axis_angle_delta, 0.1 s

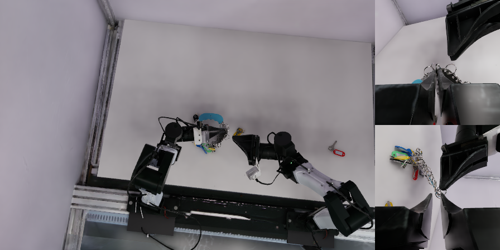R 266 21 132, 0 96 -26, 16 26 95, 10. L 297 82 134, 18 -98 4, -95 -18 -26, 2. Camera 11 173 1369, 23 3 -97, 11 -99 0

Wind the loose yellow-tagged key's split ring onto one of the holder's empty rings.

right position: 0.5 1.0 -0.4; rotation: -0.28 0.27 -0.92 1.5; gripper: 0.9
left position: 0.0 0.0 0.0; gripper: 0.0
